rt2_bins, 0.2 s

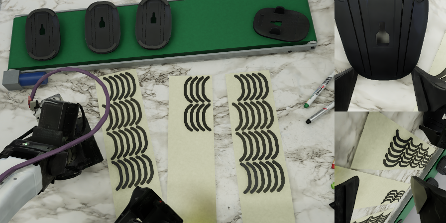R 121 111 80, 33 57 -75, 50 57 65, 77. L 227 291 18, 38 18 -90, 42 -91 -1, 80. Camera 4 0 852, 38 10 -92, 4 -99 -9

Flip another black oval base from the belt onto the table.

0 130 129 116 128 127 129 157 126 128 128 128 130 128 0
